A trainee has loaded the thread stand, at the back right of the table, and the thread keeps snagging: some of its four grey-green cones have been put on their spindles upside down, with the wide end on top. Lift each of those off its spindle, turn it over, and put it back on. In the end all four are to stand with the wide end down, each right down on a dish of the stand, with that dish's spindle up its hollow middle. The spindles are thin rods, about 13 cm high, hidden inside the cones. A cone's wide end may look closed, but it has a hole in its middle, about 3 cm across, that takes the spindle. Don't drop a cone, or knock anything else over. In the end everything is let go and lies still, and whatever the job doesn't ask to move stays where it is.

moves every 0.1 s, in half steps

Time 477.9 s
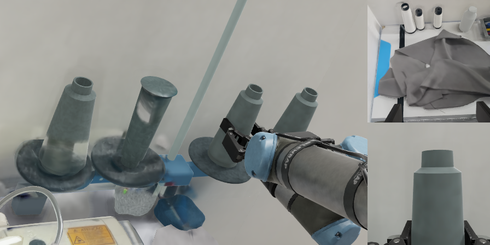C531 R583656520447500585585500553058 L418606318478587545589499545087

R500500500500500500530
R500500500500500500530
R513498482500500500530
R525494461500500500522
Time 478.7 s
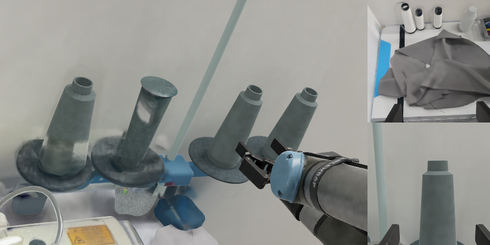C531 R591655502445502583583500555088 L418606318478587545589499545087

R440488391492486493500
R403492412492486493500
R374496427492486493500
R377496429491486495500
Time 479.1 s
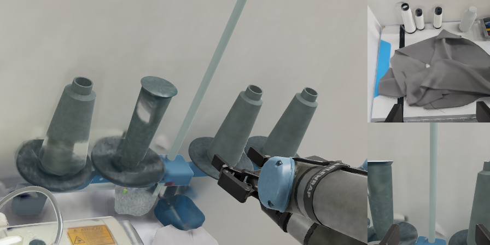C531 R577654487439508579579500562088 L418606318478587545589499545087

R388496435493488496500
R396498440493490496500
R420498454496492495500
R434498462496494495500
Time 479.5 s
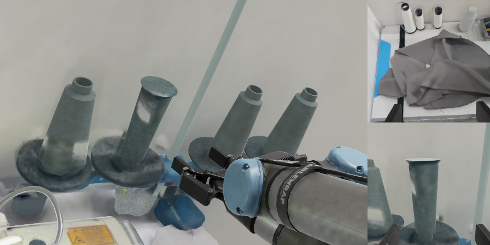C531 R556653476433513573574500567088 L418606318478587545589499545087

R465498480
R485498489
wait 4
R488502514501498503500
R475504527
